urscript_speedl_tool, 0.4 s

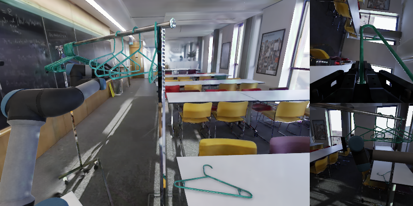R -287 89 1100, 91 13 40, 6 -98 18, 9. Camera 723, -1 28 96, 100 3 0

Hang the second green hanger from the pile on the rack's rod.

speedl(in_tool([-0.021, 0.043, -0.022, -0.08, 0.01, 0.07]), a=5)
rq_move(254)
